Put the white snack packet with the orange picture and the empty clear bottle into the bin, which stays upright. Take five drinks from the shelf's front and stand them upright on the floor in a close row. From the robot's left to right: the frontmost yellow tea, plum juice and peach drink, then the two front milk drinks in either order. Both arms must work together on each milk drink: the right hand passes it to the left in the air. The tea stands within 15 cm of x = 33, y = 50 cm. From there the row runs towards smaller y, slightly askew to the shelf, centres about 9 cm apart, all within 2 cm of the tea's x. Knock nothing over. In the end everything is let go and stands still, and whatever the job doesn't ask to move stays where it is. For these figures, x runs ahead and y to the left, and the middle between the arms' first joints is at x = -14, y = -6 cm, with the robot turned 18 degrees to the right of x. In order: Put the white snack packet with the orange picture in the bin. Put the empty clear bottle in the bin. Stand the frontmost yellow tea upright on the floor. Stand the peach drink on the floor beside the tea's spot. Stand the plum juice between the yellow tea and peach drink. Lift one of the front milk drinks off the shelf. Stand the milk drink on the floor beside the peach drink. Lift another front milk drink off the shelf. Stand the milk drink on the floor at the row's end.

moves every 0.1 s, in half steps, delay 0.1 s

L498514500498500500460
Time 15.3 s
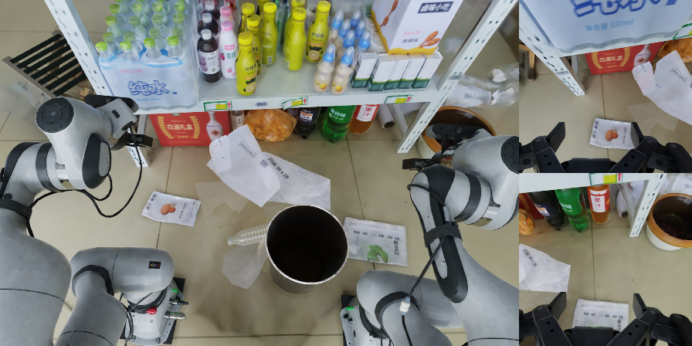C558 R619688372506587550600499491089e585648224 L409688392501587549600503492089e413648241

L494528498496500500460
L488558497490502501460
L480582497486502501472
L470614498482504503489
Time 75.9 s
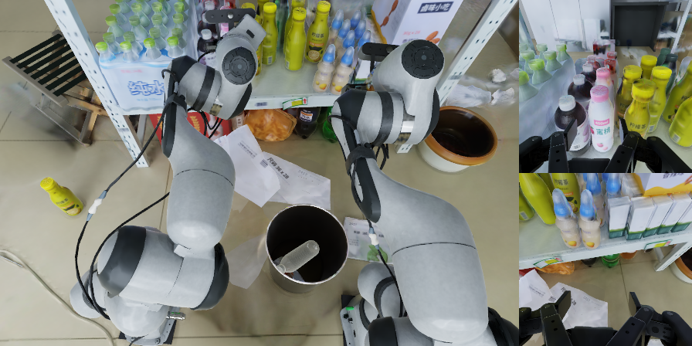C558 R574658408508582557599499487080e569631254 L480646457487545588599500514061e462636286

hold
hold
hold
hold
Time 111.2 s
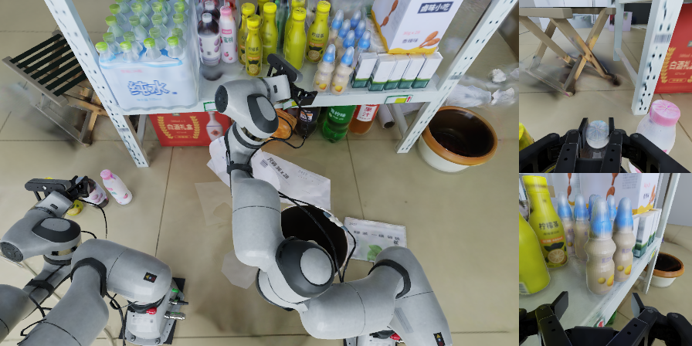C558 R543680446574537556561500420086e519671292 L345743395503545589600500497031e373668241

hold
hold
R504500506500504500500 L502500498500500500524
R507500511500508500500 L502500498500500500524
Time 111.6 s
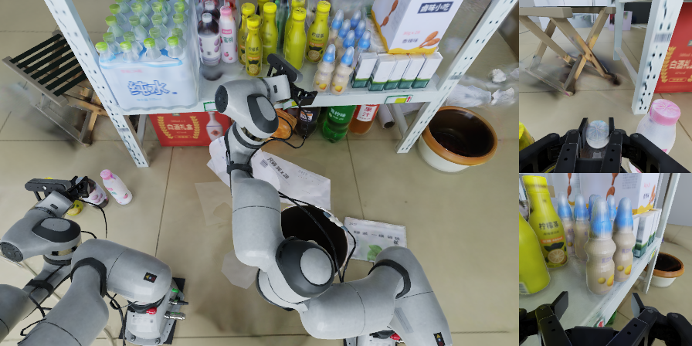C558 R543680446574537556561500420086e519671292 L345743395503545589600500497031e373668241

R515502519500516500500 L502500498500500500524
R520504528500522500500 L502502498500498500517
R525506542500528498500 L502492496
R530506550502532498500 L502480496
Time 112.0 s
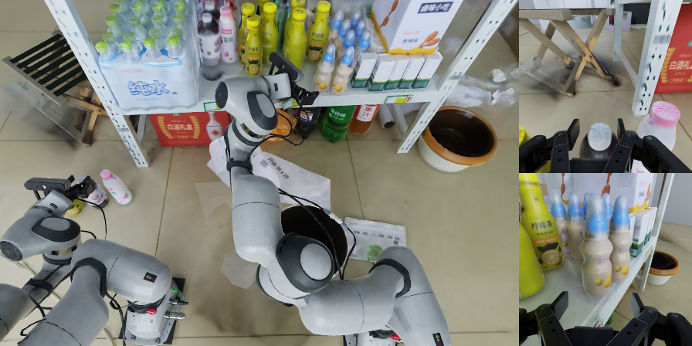C558 R545680447577538552556499417086e520672296 L344742395503545589600501496055e374667241

R542508555502528496500 L502450496
R552506554502522496500 L506430494
R555508546502516494500 L509406493496500496500
R556508536504512494500 L509394491494500494500
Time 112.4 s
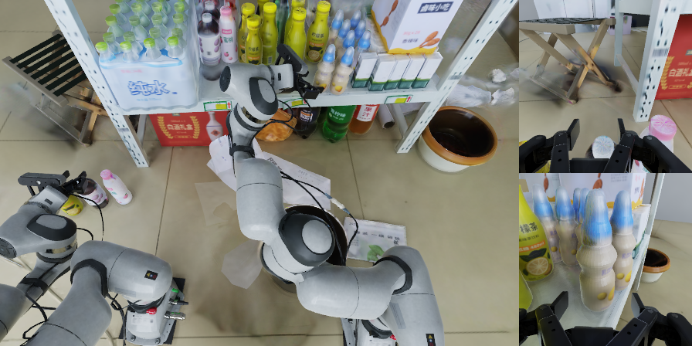C558 R552682454581539543547499412086e522672308 L344733396502544590600502496055e378665240

R542508525504508494500 L509400491494498494500
R530506522504504494500 L507410492496498496500
R515506517504502494500 L504434496
R509504513504502494500 L504450500500498494500
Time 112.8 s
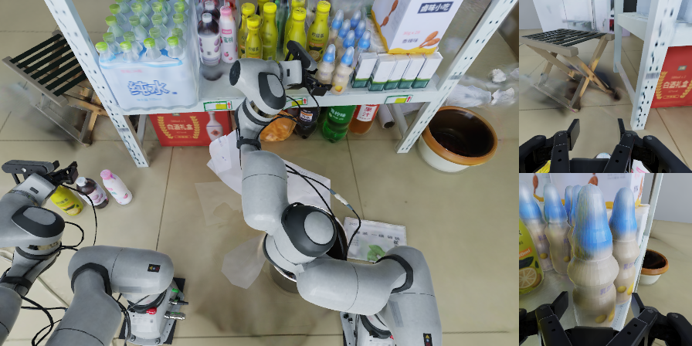C558 R559682457583539540544499410086e523673312 L344717394502546589600503496055e390660237

R505504508504502494500 L502470502503500492500
R505504508504502494500 L502482504503500492500
R505504508504502494500 L500488504503500492500
R505504508504502494500 L500488504505500492500
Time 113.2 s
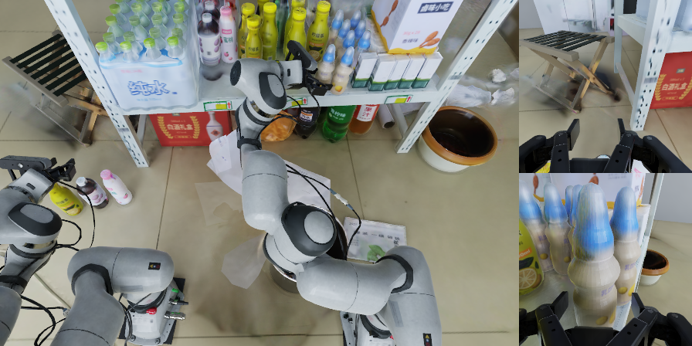C558 R559682457583539540544499410086e523673313 L345713394501547588600503497055e394659236

R505504508504502496500 L500488504505500492500e490516493
R506500506 L500488504505500492500
R504496504 L500488504504500494500
R502492502 L500488504504500496500
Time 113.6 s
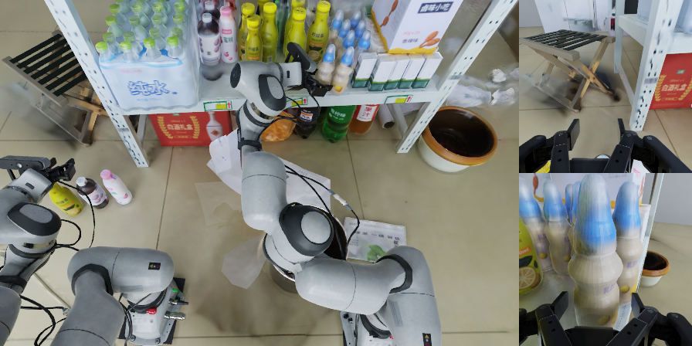C558 R560684458584537540544499410086e523675314 L344713394502547588600501497055e394659236

R498492500 L504490504
R496496500 L504492506
R496498500 L504494504
L504498504
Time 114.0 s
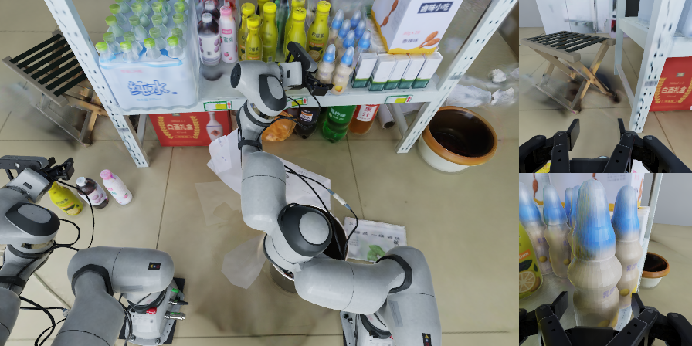C558 R560683458584536540543500410086e523676314 L344712394502546589600500498055e393660236

L504502504
L502504502
hold
hold
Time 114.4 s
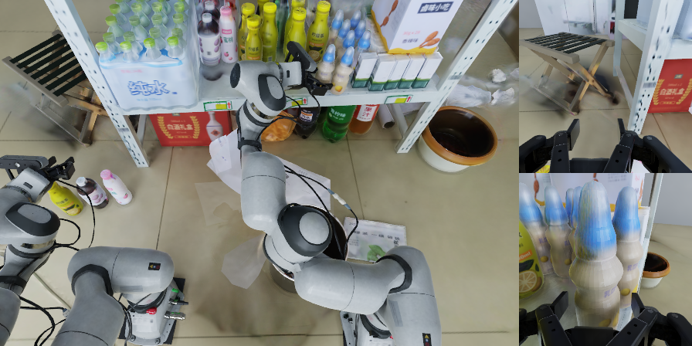C558 R560683459584536541543500410086e523676314 L345712394503545589600499497055e393661236

hold
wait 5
R500502498498502500460
R500502500498500500460
R500502500498500500460
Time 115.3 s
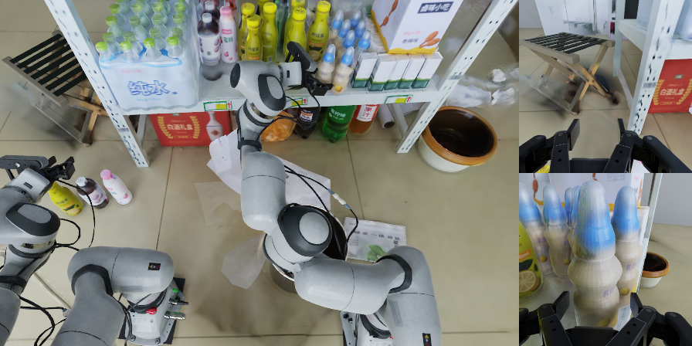C558 R560683458584536540543500410075e523676314 L345712394503545589600499497055e393661236

R500502502498500500460
R500502502498500500460
R500502502498500500460
R500502502500500500460
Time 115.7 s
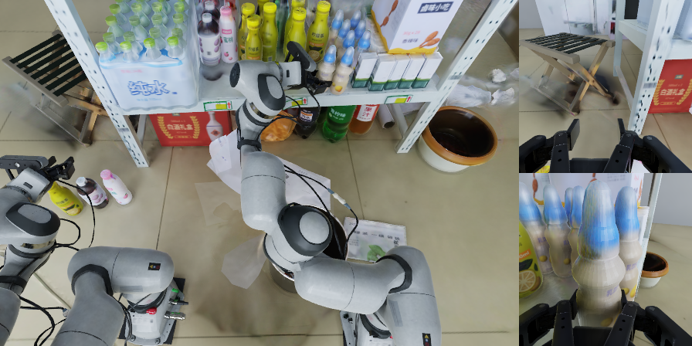C558 R560683458584536540543500410054e523676314 L345712394503545589600499497055e393661236

hold
hold
R498486498 L512494499496502500510
R496472496 L524486496494504502510
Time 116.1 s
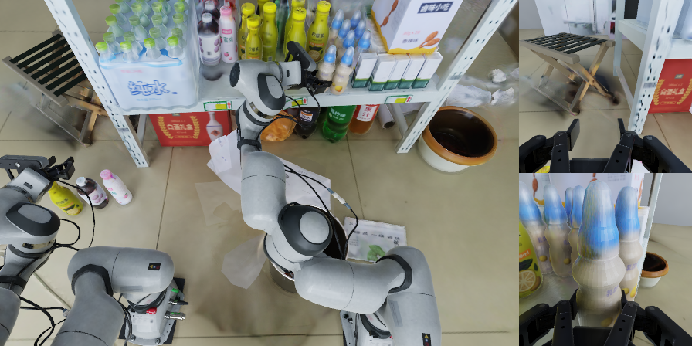C558 R560683458584536540543499410054e523676314 L345712394503545589600500497055e393660236

R482464473 L551468492488508503510
R470456450 L573454487482510503500
R464458409 L602436477474512504500
R463462371 L622424471470512504500
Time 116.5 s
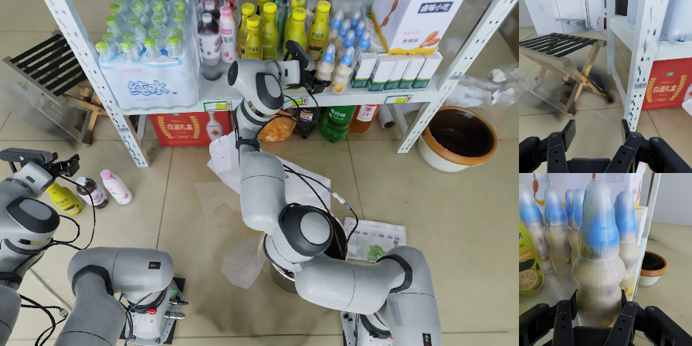C558 R557681456584537539543499410054e522675312 L351707395506550586600503491065e397659235

R457476345500490498490 L641412466466514506500
R456488328500480498490 L653404465464516505500
R445502350502464496490 L659398465464518503500
R439508377504450496490 L661392469466518502500
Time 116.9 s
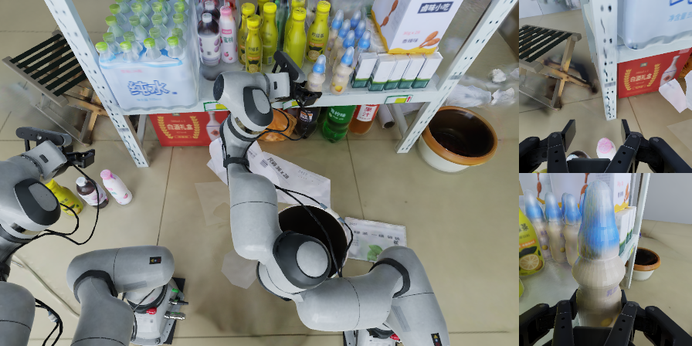C558 R546679438581539544548499412054e519673294 L371695392509566575598507482065e409659233

R431516405504440496490 L662390474464520501500
R427518423504434496490 L670392480462522501500
R423520432504432498490 L677394489460524501500
R420520436504430498490 L679398495458524503500
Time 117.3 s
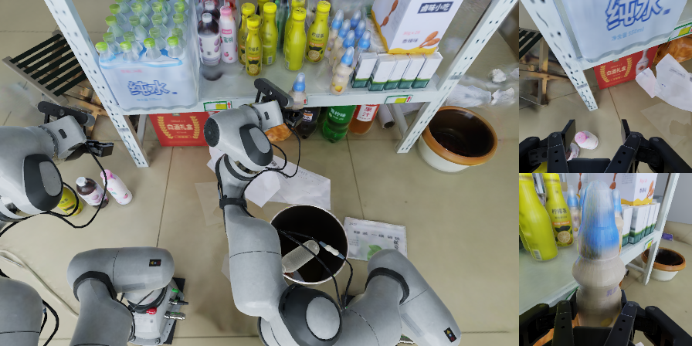C558 R530683425564538566572499431054e521672267 L393679386512578562595509471065e410659233

R416520438504428500490 L680408507456524505500
R412522436502428500490 L679414517451524507500
R414524438500430502490 L684420529449524510500
R414530438498432502490 L688424536449524512500
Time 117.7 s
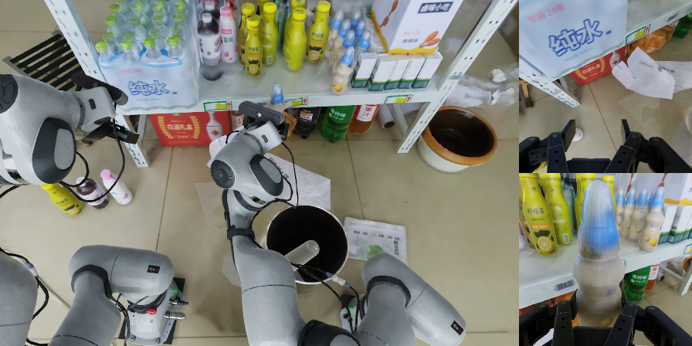C558 R514686417536536586592499462054e529669250 L417663383513587547591508459065e405650241

R426530447498440502490 L691428544449524514500
R435532453496448502490 L695432548449524514500
R454528465496460502490 L699438552449524514500
R468520472498470502490 L702444559451526515500
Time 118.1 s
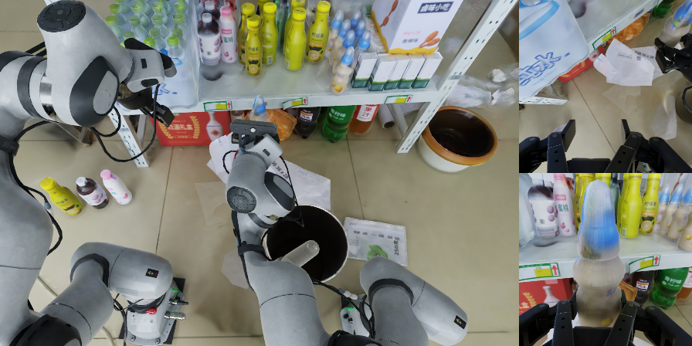C558 R501689411510536593599499490054e537661244 L441652386508596528584508447065e407632261

R483514479498480502490 L706456563453520515500
R493508483500488500490 L708470565457514513500
R499504486502492500490 L702492565463502507500
R501502486502494500490 L692508564470494506500
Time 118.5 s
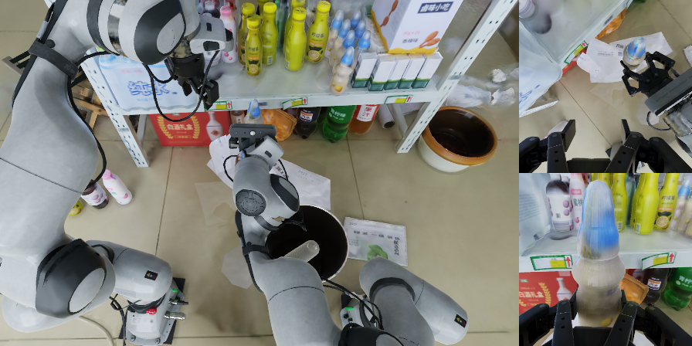C558 R498691409501538592600500498054e541656245 L467644393501599511579506439065e416621289

R501502486504496500490 L663522554478486502500
R501502486 L637528546484482503500
R503502486 L602524531488484501500
R505500490 L575520519490488501500
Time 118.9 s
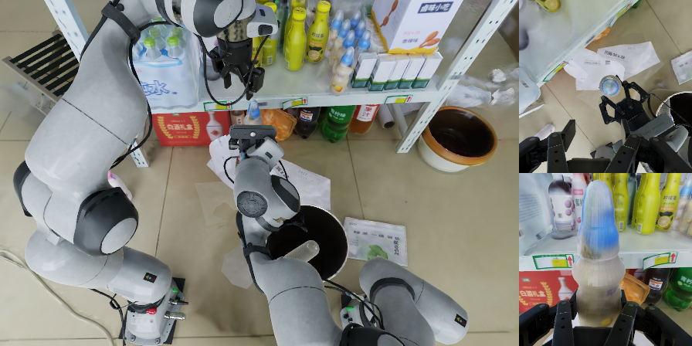C558 R498691409500538593600500500054e541655245 L490646401500600504583502444065e425620311

R504498494 L547514509492494501500
R504494500 L530512502494496504500
R504492502 L520512497494498504500
R502492502 L518516495492500503500
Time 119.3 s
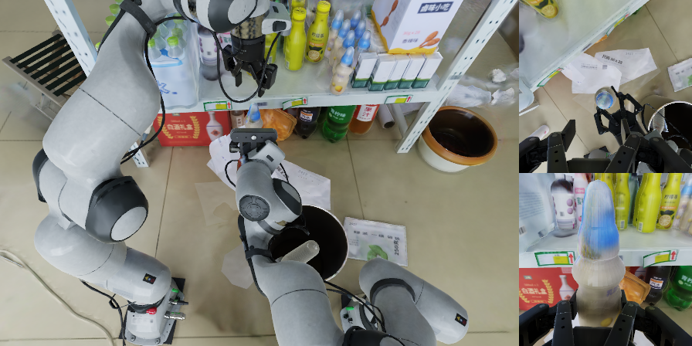C558 R498692407499538593600500501054e542655244 L496646404501600504585501447065e428621317

R502492502 L518518495492500503500
R502494502 L518520497492500503500
R500494502 L518518499492500503500
R500496502 L516514503
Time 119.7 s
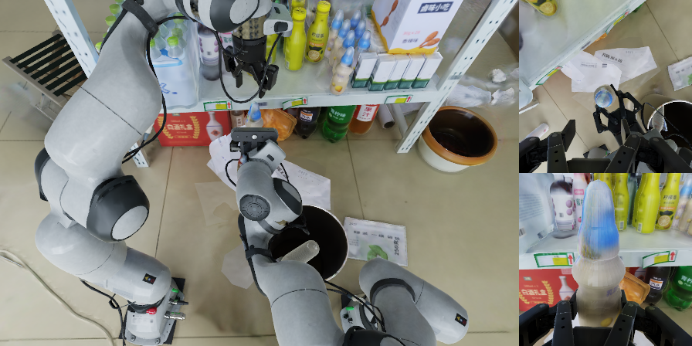C558 R498692408499537593600501501054e542655244 L496647403500600502585501447065e428622318

L510506505
L504500502
L498494500
L494494496
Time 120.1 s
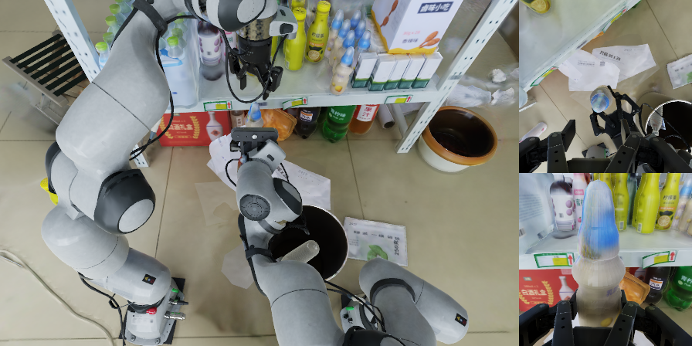C558 R498692408499537593600501501054e542655244 L499649404499600499585501447065e430623321

L494496496
L494498496
L496500496
L496502496
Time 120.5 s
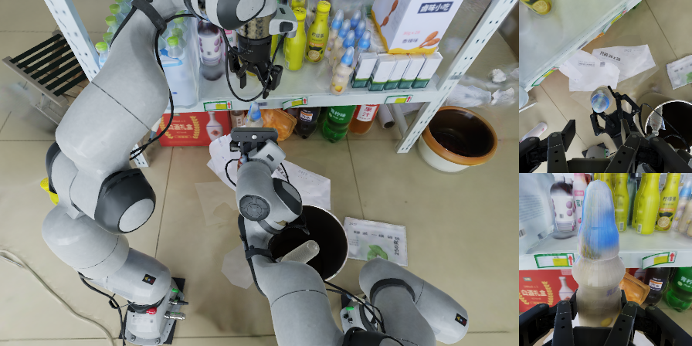C558 R498691408499537593600500501054e542656244 L498648404499600499585500447065e430623321

L496502496
L496502496
L496502496
L496502496
L496502496
L496502498
hold
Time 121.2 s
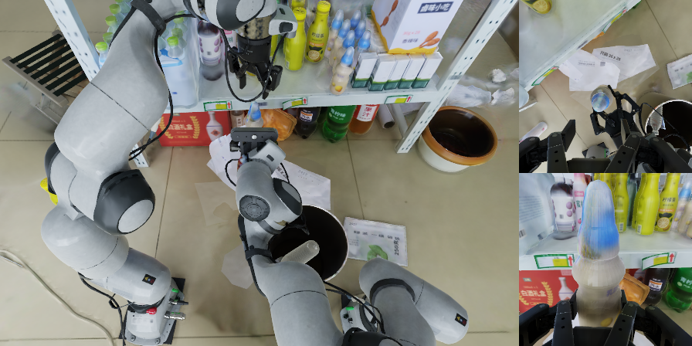C558 R498691408499537593600500501054e542656244 L498648403499600500585501447065e430622321

hold
hold
hold
L500500504
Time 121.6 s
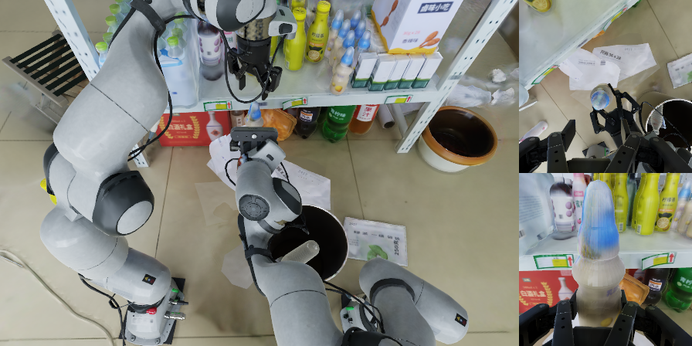C558 R498691408500537593600500500054e541656244 L498648403498600499585501447065e430622320

L502510506
L502520506
L499540508
L497554508
L496568506
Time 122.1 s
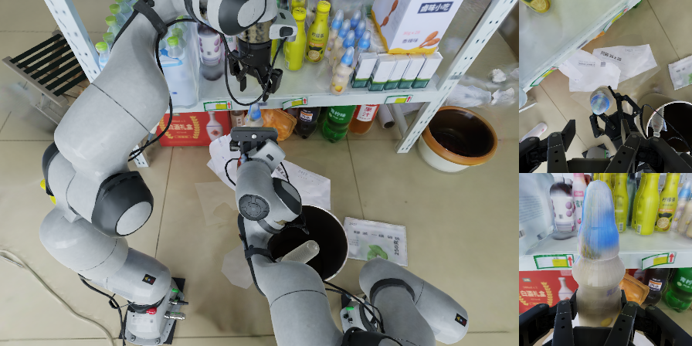C558 R498691408500537593600500500054e541656244 L498652404498600500585501447065e429622319

L496576502
L496578498
L496576494
L497568490
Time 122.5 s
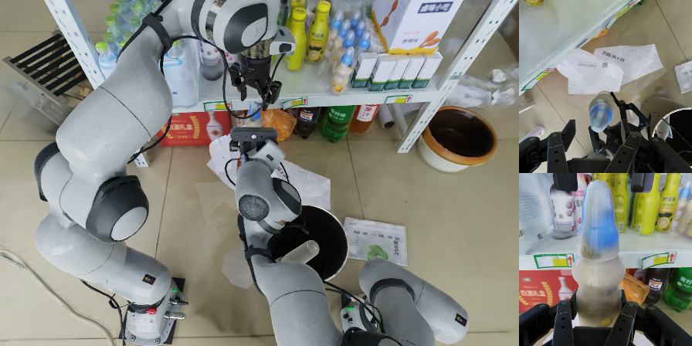C558 R498691408500537593600500500054e541656244 L498663406497600501585503448065e428621316

L497560490498502494500
L499546490498502494500
L501534488498504494500
L505518488496504494500
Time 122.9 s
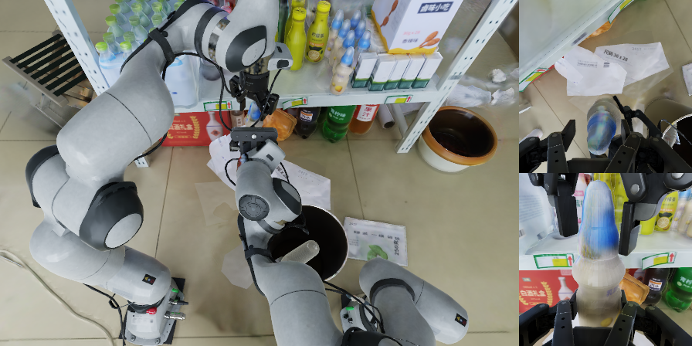C558 R498691408500537593600500500054e541656244 L497673406496600501586504448065e426621313

L507506488497504492500
L509498491497502492500
L511494493497502492500
L513492493497502492500
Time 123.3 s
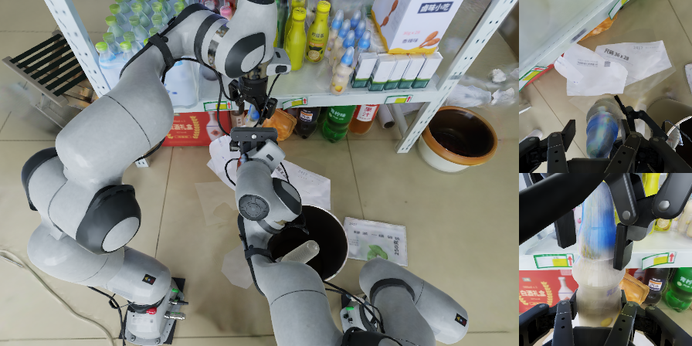C558 R498691408500537593600500500054e541656244 L496675406496600502585504448065e426620312

L513494493497504492500
L511494493496504494500
L508496497
L504498496
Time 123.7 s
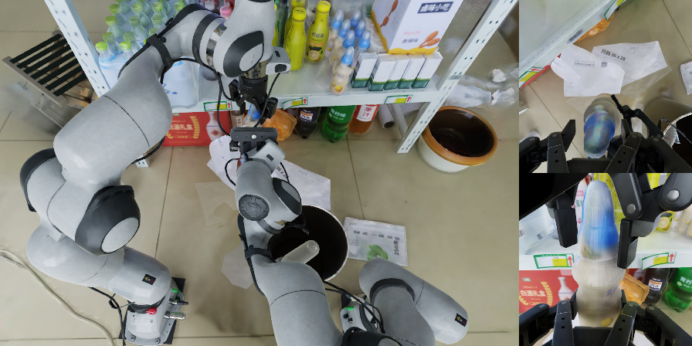C558 R498691408500537593600500500054e541656244 L497675405499600501585502447065e425620311

L504500498
hold
L502500500500500500460
L502500500500500500460
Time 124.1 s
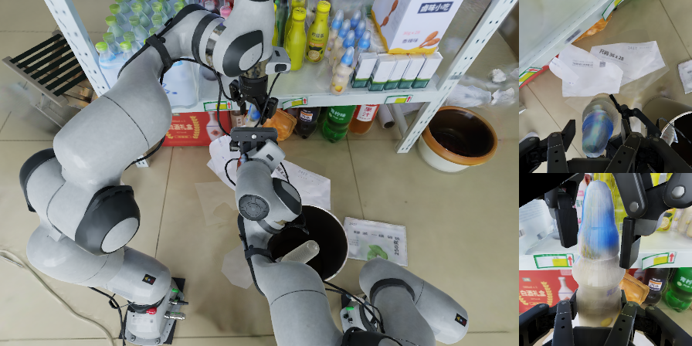C558 R498691408500537593600500500054e541656244 L498675405499600500585501447065e425620311

L502500500500500500460
L502500500500500500460
L500500502500500500460
L500500502500500500460
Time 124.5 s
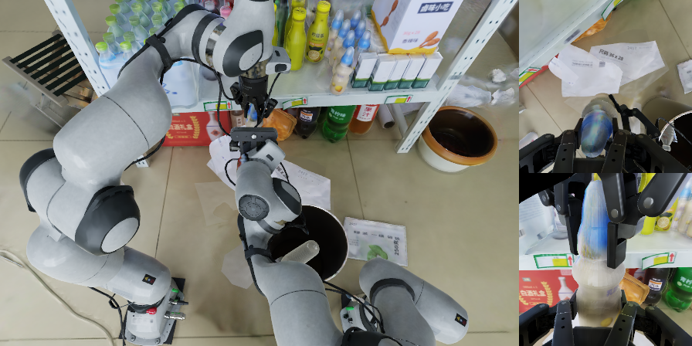C558 R498691408500537593600500500054e541656244 L498675404500600500585500447041e425620311

R500498500500498500532 L500500502500500500460
R500498500500498500532
R500498500500498500532
R500498498498500500522
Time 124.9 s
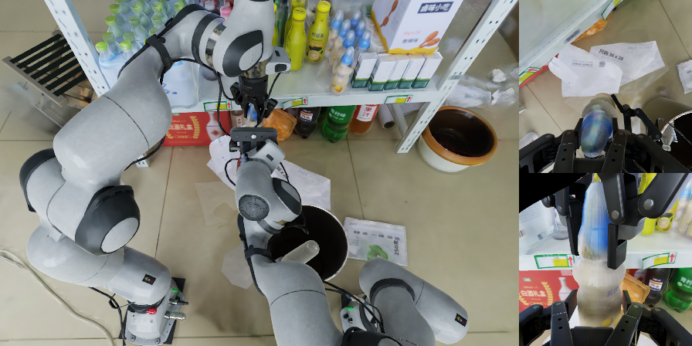C558 R498691408499537593600500501070e541656244 L498675404500600500585500447040e425620311

R503496484498500500509
R504492470
R505480436
R505472404
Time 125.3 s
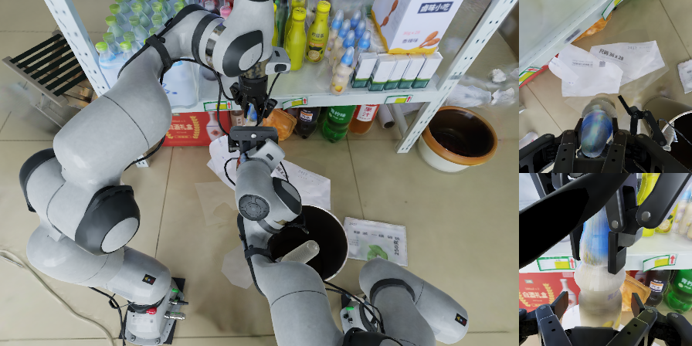C558 R497689407499536593600501501086e543656242 L498675404500600500585500447040e425620311

R515466379
R530460368
R568466397502504494500 L494500498500504500490
R601472431504506494500 L486502495500510500490
